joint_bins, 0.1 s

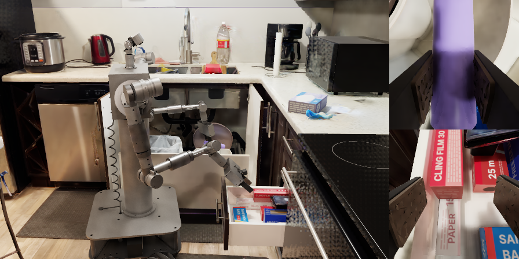R joints 105 -107 -100 -88 -22 59 45, 517 -239 528, 72 -12 -69, -17 -99 -1, 59. L joints 73 108 -108 -82 -2 83 -21, 453 513 459, 20 -1 -98, 34 -94 8, 27. Camera 25 -1707 1390, 14 93 -34, 99 -14 0

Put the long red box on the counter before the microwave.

129 128 128 136 126 121 132 187 127 128 127 142 128 116 129 54
